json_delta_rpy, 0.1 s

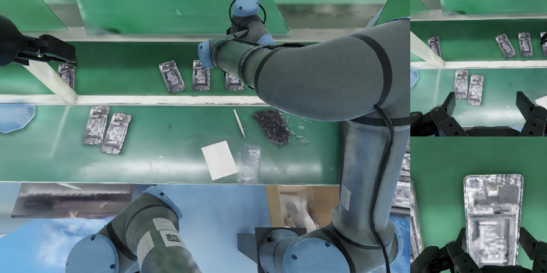R 690 -117 -3, 0 0 -100, 0 -100 0, 75. L 375 303 418, 47 2 -88, 1 -100 -2, 88. Camera 76 -4 749, 39 1 -92, 1 -100 -1

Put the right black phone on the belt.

{"right": {"position": {"x": 0.3, "y": 0.1, "z": 1.4}, "rotation": {"roll": 0.0, "pitch": 0.1, "yaw": 0.4}, "grip": 1.00}}
